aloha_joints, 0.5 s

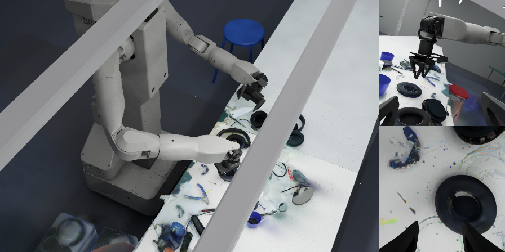R joints -73 -49 89 82 0 25 81, 604 -248 68, -20 14 -97, 56 83 0, 47. L joints 18 31 -23 -89 53 24 66, 570 76 187, 5 -98 17, -91 2 42, 89. Torso joints -380. Base. Camera 1025 -1424 1813, -30 58 -76, 89 45 0
[0.306, 0.542, -0.396, -1.547, 0.929, 0.411, 1.156, 0.98, -1.267, -0.864, 1.551, 1.429, 0.008, 0.428, 1.413, 0.52, -0.380, 0.000, 0.000, 0.000]

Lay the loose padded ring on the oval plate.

[0.306, 0.542, -0.396, -1.547, 0.929, 0.411, 1.156, 1.00, -1.259, -0.859, 1.552, 1.422, 0.012, 0.431, 1.407, 0.51, -0.380, 0.000, 0.000, 0.000]
